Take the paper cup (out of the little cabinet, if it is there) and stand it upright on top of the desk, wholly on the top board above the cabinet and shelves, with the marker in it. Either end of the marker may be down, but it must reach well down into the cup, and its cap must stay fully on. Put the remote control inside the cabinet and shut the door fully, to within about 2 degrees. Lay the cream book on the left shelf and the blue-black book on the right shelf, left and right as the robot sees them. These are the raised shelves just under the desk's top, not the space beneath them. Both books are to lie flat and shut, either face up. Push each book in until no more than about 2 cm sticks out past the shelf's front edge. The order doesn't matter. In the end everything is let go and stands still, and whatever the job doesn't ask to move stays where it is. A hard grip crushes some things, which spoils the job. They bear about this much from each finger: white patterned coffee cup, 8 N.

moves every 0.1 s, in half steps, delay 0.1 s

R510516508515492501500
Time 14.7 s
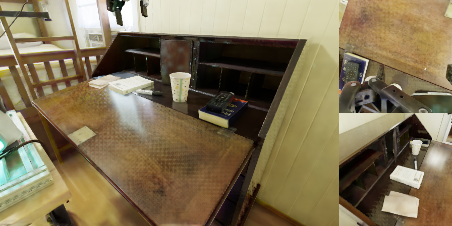C527 R472500393514594470410525536084e365412347

R522534513528484504500
R529548518540478505500
R531554517547476505500
R530556522548474505500
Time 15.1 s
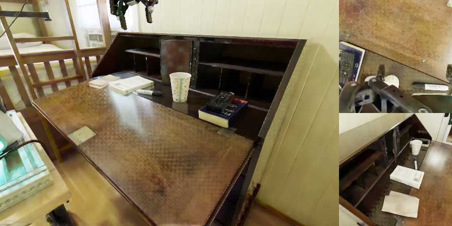C527 R476506395514598486407518532084e366412346

R529554526548472505500
R527554528548472503500
R532554529548472503500
R534554529548472503500
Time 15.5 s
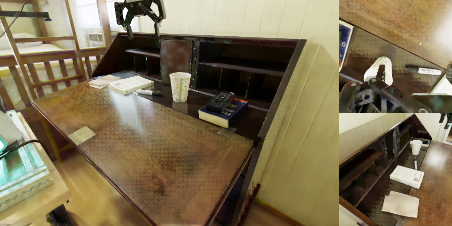C527 R480513398512599509403509524084e369413344

R536554528548472501500
R539552526545476499500
R541552523545480497500
R542550519542486496500
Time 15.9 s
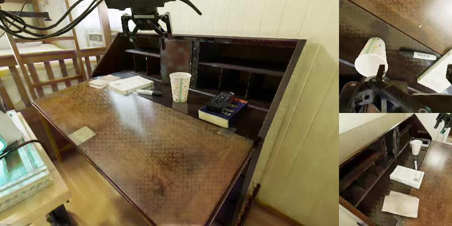C527 R484521402506593536401502513084e375413345

R545548514541492492500
R545544508538500489500
R546542503538506487500
R541542498538514487500
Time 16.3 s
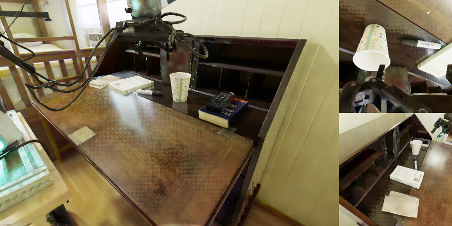C527 R488530404508581559401501512084e383414352

R536542495538520487500
R529542491538524487500
R526542488538526487500
R523540484538528487500
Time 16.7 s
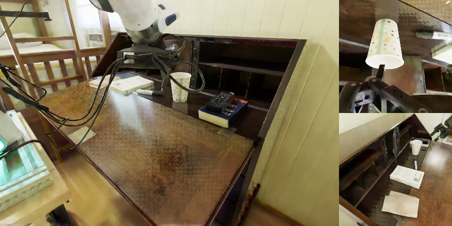C527 R492535403519568571403503524084e389416358

R524540482538530487500
R525542484536528487500
R528544487536528487500
R529548499526522490500
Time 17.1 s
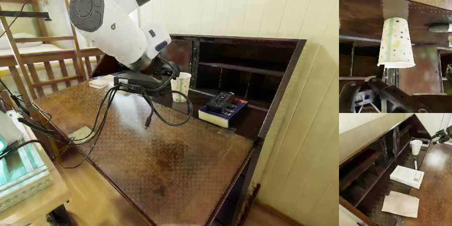C527 R496542402536549579409500542084e396419365

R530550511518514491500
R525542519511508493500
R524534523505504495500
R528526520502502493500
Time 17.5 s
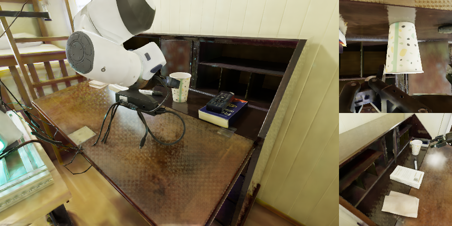C527 R497549403543542580412498548084e403424372

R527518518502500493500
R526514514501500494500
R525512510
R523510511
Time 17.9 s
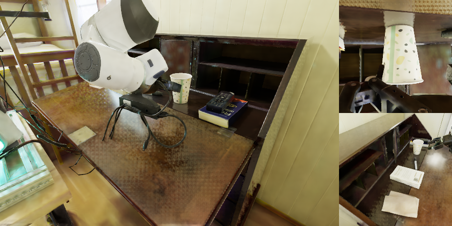C527 R499552406543542580412499548084e406427376

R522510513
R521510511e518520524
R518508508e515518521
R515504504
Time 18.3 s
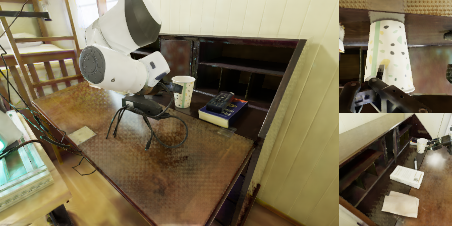C527 R500554407543542580412499548084e407428378

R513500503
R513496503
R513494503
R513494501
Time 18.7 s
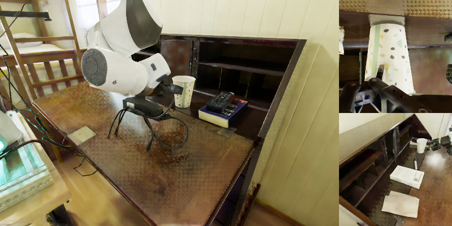C527 R501554408543542580412499548084e408429379

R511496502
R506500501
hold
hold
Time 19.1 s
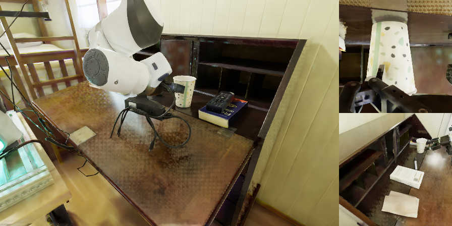C527 R502554408544541580412500548084e408429380

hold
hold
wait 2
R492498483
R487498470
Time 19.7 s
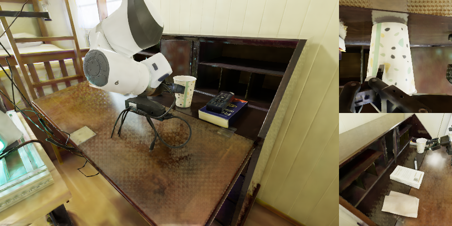C527 R502554408544541580412501548084e408430380

R481498465502502500500
R481500463502510501500
R481500465502518501500
R487496470502522501500
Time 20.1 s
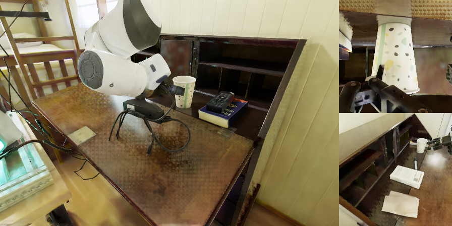C527 R502554403547541578414501551084e409430379

R487494479500518502500
R489492482500520502500
R492488483500522500500e469476489
R494488483498526500500e465476492
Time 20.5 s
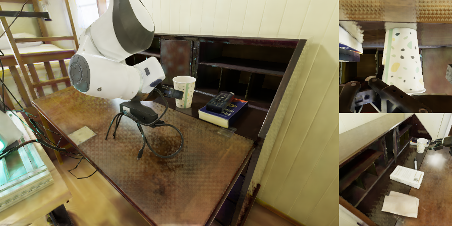C527 R503555399555540573420501560084e408429379

R489490482499526502500
R487492487499518502500
R484492492499512502500
R484492492500506502500
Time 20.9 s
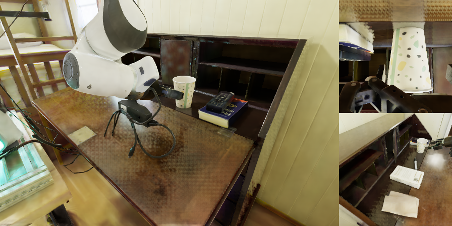C527 R504555398562540568426501567084e405428381

R484492494
R484492494
R485492496
R486492495
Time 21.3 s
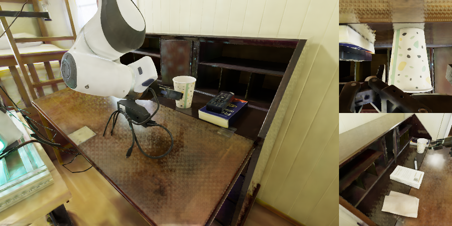C527 R503555398562540567426501568084e405428380

R491492498
R496494499
hold
hold
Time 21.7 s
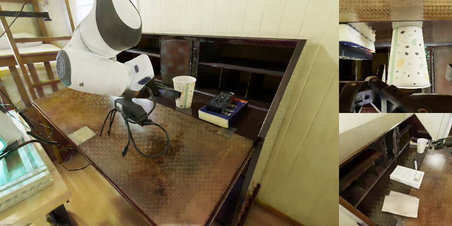C527 R502553397563540567427500569084e403426378

R500504500
R500506500
R500506500
R500506500
R500506500
R500506500
R500506500
R502504500
R502504501
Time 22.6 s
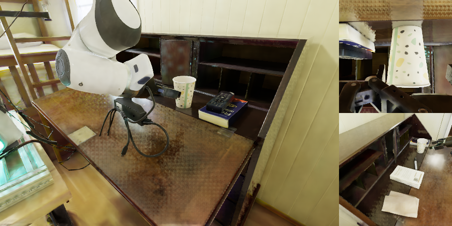C527 R502553397563540567427500569084e403426378

hold
hold
hold
R504500501
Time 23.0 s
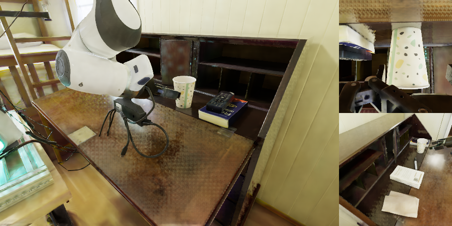C527 R502554397563540567427500568084e403426378

R504498501
R504498501
hold
hold
R513514511
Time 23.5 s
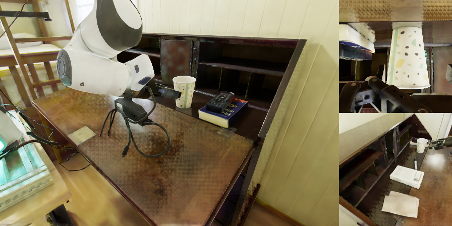C527 R502554397563540567427501568084e404426378

R526528523
R537536532
R546542538
R549540540
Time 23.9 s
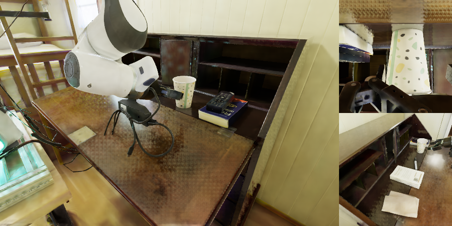C527 R505556400562541567426501567084e406429381

R549536542e525554568
R549528540502506501500e519550563
R549522540502506501500
R545516541
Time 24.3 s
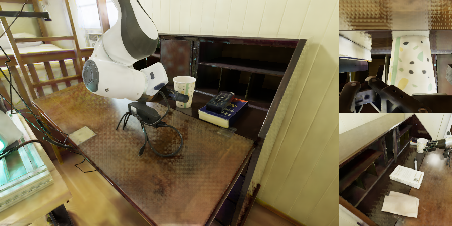C527 R510561406561541567426501567084e410435388

R544512539
R533508525
R524506513502506500500
R514504505500506500500
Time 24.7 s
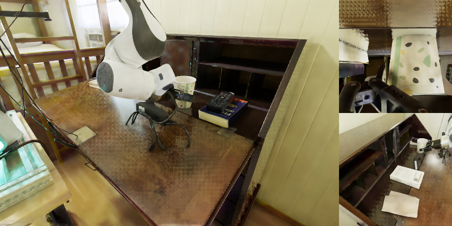C527 R515563411561541568425501566084e411439392

R511502502500506500500
R508498500502508501495
R506498501502508501495
R504500501
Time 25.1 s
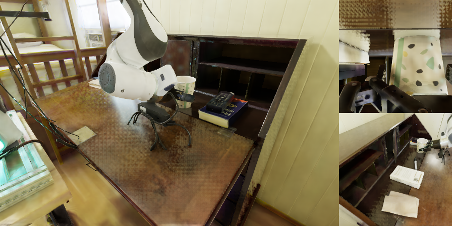C527 R516563411562541568426501567081e412440393

hold
hold
hold
hold
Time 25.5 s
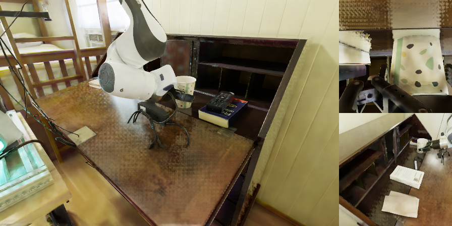C527 R516563412563541566427500569079e411440394

hold
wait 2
R500482500
R500468500
R498452500
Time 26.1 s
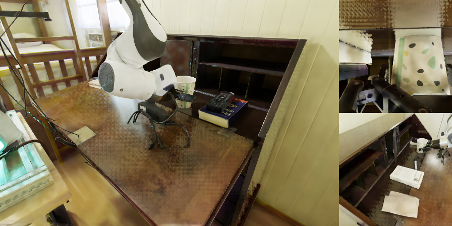C527 R517562411563541566428500569079e410439394

R495440503
R488424501
R481414498
R472402494e443426434
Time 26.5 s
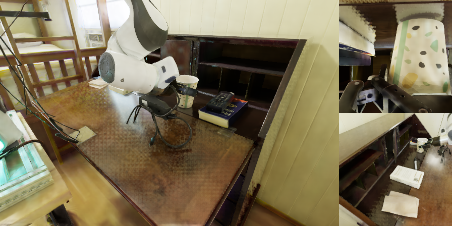C527 R519556411564541565429501570079e408436392

R465394490
R461420493
R463448499504494501500
R464474503504494501500
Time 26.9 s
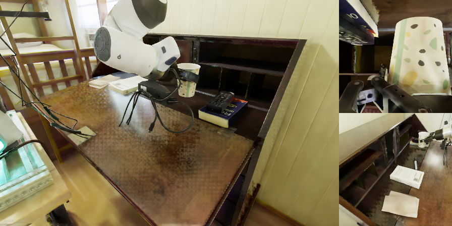C527 R519543409565541564429501570079e402429386

R467490502502494501500
R472496503500494502500
R474494504500494500500
R480492503
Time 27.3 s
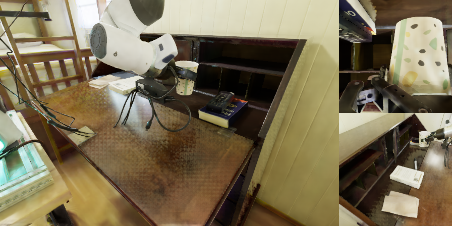C527 R517543409563541565428500570079e400427384

R486490501
R492492500
R498494499
hold
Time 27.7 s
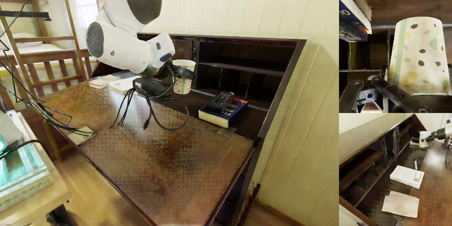C527 R515542410563540567427500569079e399425382

hold
R504504499
R504504499
R504504499
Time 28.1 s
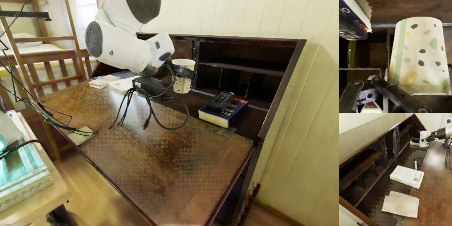C527 R515541410563540566427500569079e399425381

R504504499
R504504499
R504504499
R504504499
R504504499
R504504499
R504504499
R504502501
R504500501
R504500501
R504498501
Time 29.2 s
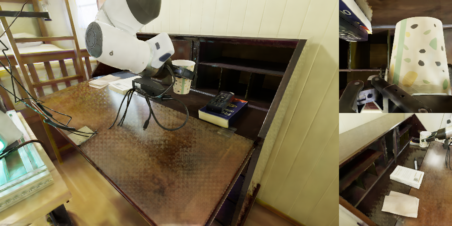C527 R515542410563541566427501569079e399425381

R504498501
hold
R494454508500494502500
R485408514500486502500
R478364518502482501500
R470332522504480501500
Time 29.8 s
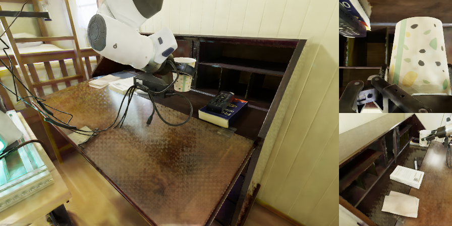C527 R515535411559543569423503564079e396422376

R462322522508480500500
R454322523509480502500
R458338531511482502500
R462352540509482504500
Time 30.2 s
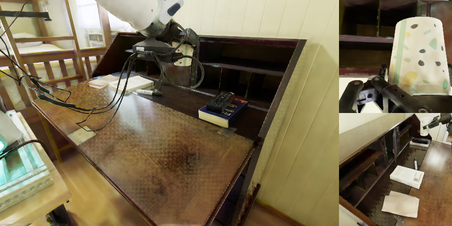C527 R513511413552543574417504556079e387415358

R475378558509484504500
R488398571505486505500
R504428583503490505500
R518452590501492506500
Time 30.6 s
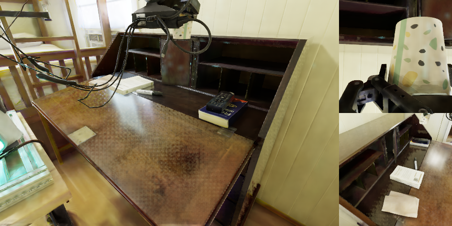C527 R513493420547539579414503550079e382414347

R519476578499494506500
R530494579498496507500
R537502584498498507500
R540502587498498507500
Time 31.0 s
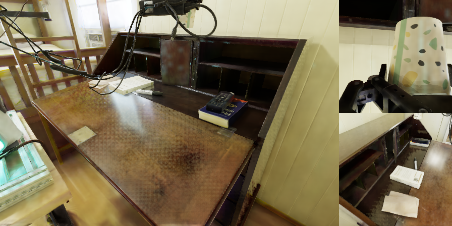C527 R516487431545539580412503548079e384415354

R545502594499498506500
R549502599501500506500
R550502597501500506500
R550502597501500506500
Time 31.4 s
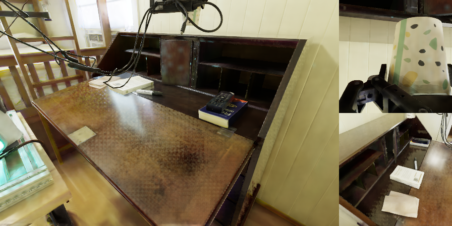C527 R522485441545540580412503548079e388416365

R553500598501500506500
R550500595
R554500594
R556502595503498505500
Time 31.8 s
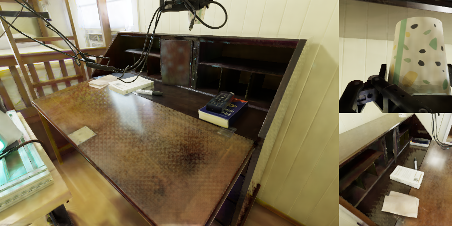C527 R529484456545541579412503548079e393421379

R553502584503498505500e546550569
R558508585e551556566
R560510586503500505500
R548508569
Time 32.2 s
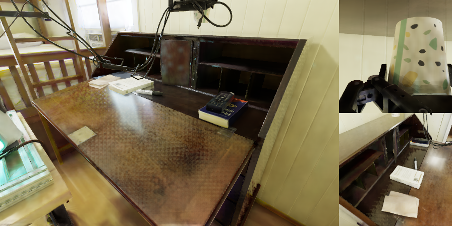C527 R536483465545541579412503548079e397427387

R549514568
R549518568505498503500
R544528561505498503500
R537540553505498505500
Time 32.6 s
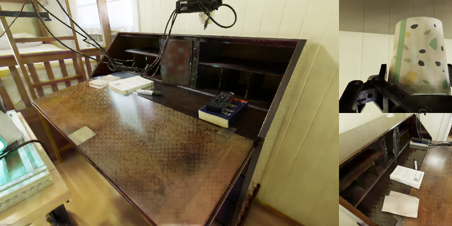C527 R543485474545541579412503548079e403434394

R523550538503498505500
R515550527505498505500
R507536521505498505500
R502528516505496503500
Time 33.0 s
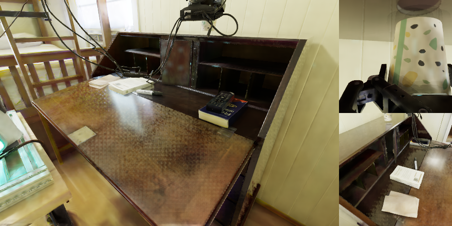C527 R546492477545542579413502549079e406439398

R497522515504496501500
R496518515504494501500
R496516515504494501500
R495516514504494501500
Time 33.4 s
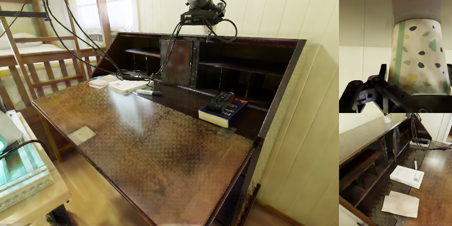C527 R547495477545542578413501549079e407441399

R495518514506496499500
R495520514506496499500
R495522514504496499500
R495516512
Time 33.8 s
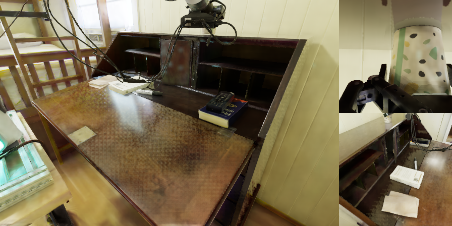C527 R547498478545542579413501549079e408442399

R495510512
R495504512504496501500
R495502512504496501500
R495502512504496501500
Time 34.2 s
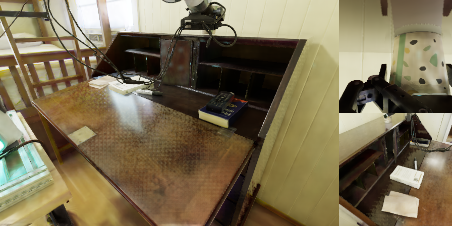C527 R547499478545542579413501549079e408442400

R493502512504496501500
R494502510
R498502507
hold
hold
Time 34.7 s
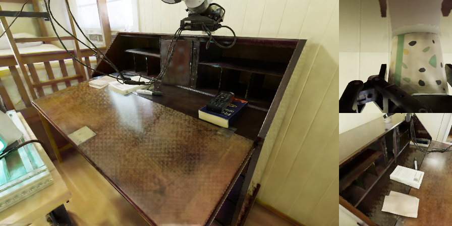C527 R546499479544541580412500548079e408442400

hold
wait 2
R500500500500500498506
R500500500500500500506
hold
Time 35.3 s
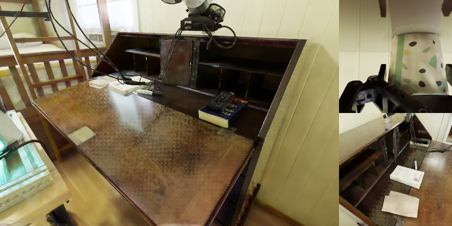C527 R546499479544541580412500548084e409443400

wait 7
R489500482
R479500466
R465500443
R449498424
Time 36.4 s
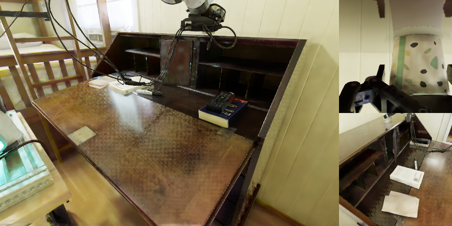C527 R546500478544541580412500548084e408442399

R435492409498494499500
R425488403495488497500
R427490421495488497500
R421492420486476495500
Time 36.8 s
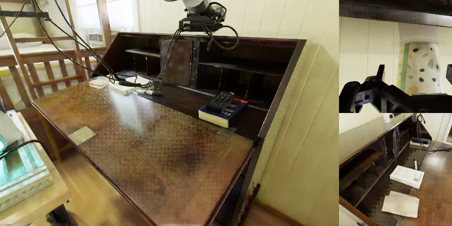C527 R543499465544541580412503546084e406435393

R417496419477468491500
R429498437482472494500
R428498433480470493500
R423500428477464489500
